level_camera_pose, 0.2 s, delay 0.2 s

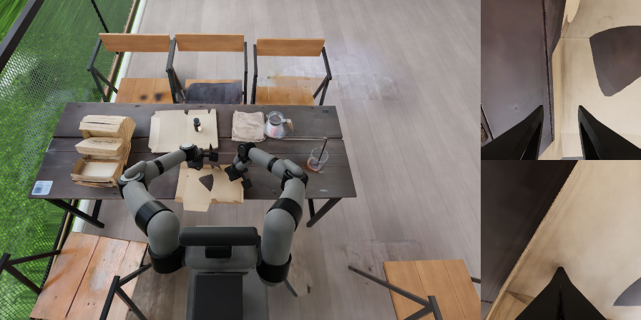R -9 1195 540, -15 99 -5, -83 -16 -53, 0. L -189 1174 597, 5 100 -2, -1 -2 -100, 34. Camera 1210, 2 88 47, 100 -2 0
R498799385485599495417484447000 L453794399505600498499498400034

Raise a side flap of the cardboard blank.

R498800384486599494416485447000 L453789399505600498499498400035
